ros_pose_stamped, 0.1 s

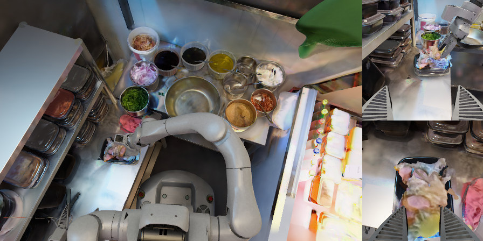R 339 260 146, 4 41 -91, 100 -9 0, 60. L 39 386 278, 82 -7 -57, -9 -100 0, 119. Camera 53 -45 1407, 34 2 -94, 5 -100 0
right_pose: {position: {x: 0.3390, y: 0.2605, z: 0.1457}, orientation: {x: -0.722, y: -0.658, z: -0.156, w: 0.144}}
right_gripper: {position: 0.0602}
left_pose: {position: {x: 0.0388, y: 0.3859, z: 0.2778}, orientation: {x: 0.885, y: -0.041, z: 0.464, w: 0.019}}
left_gripper: {position: 0.1186}

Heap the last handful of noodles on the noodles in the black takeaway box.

right_pose: {position: {x: 0.3381, y: 0.2615, z: 0.1326}, orientation: {x: -0.721, y: -0.659, z: -0.156, w: 0.145}}
right_gripper: {position: 0.0586}
left_pose: {position: {x: 0.0388, y: 0.3858, z: 0.2777}, orientation: {x: 0.885, y: -0.041, z: 0.464, w: 0.019}}
